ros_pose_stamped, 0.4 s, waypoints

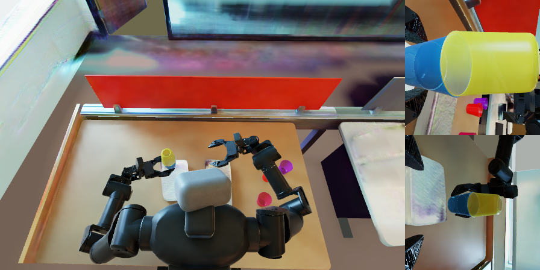R 417 -40 259, -7 92 -38, 100 8 0, 92. L 407 165 167, 38 -88 -27, -92 -40 0, 63. Camera -81 -2 1327, 51 -1 -86, 0 -100 1
right_pose: {position: {x: 0.4173, y: -0.0399, z: 0.2594}, orientation: {x: -0.566, y: -0.610, z: -0.377, w: 0.407}}
right_gripper: {position: 0.0924}
left_pose: {position: {x: 0.4073, y: 0.1647, z: 0.1667}, orientation: {x: 0.666, y: -0.439, z: 0.504, w: 0.330}}
left_gripper: {position: 0.0627}

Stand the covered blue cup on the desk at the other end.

right_pose: {position: {x: 0.4171, y: -0.0392, z: 0.2594}, orientation: {x: -0.567, y: -0.610, z: -0.376, w: 0.406}}
right_gripper: {position: 0.0921}
left_pose: {position: {x: 0.3993, y: 0.2482, z: 0.1512}, orientation: {x: 0.720, y: -0.347, z: 0.542, w: 0.260}}
left_gripper: {position: 0.0581}
